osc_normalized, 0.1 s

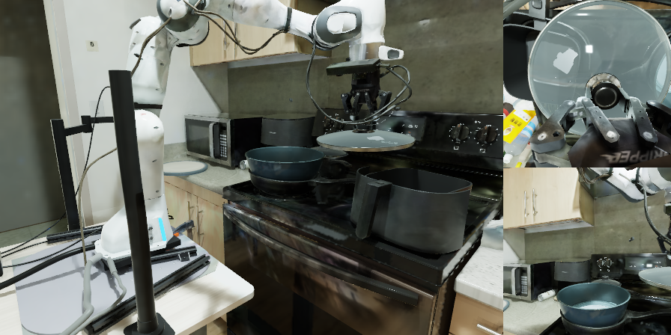R 477 -423 268, 7 -3 -100, 2 100 -3, 46. Camera -333 -839 355, 65 72 -24, 74 -67 0

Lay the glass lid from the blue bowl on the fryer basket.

[-0.003, -0.138, -0.042, 0.010, 0.024, -0.002, 0.87]
